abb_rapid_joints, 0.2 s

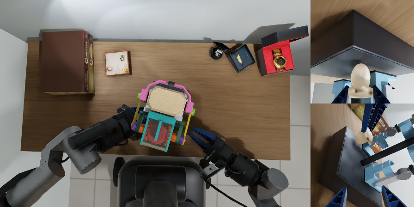R joints 23 -44 24 -104 -142 33 79, 239 -104 93, 56 79 -26, 53 -10 84, 39. L joints -6 48 -37 -122 47 43 -73, 305 59 88, 35 -61 -71, 87 50 -1, 25. Camera 292 5 858, 6 4 -100, 1 -100 -4
T_ROB_R: MoveAbsJ [22.9,-43.6,24.0,-103.6,-141.7,33.3,79.4], vmax, fine, tool0;
T_ROB_R: g_MoveTo 39.1;
T_ROB_L: MoveAbsJ [-6.4,47.9,-36.5,-121.9,47.1,42.6,-72.7], vmax, fine, tool0;
T_ROB_L: g_MoveTo 25.0;

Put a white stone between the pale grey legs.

T_ROB_R: g_MoveTo 40.0;
T_ROB_L: MoveAbsJ [-8.9,46.9,-36.7,-119.8,48.1,43.0,-72.3], vmax, fine, tool0;
T_ROB_L: g_MoveTo 14.9;
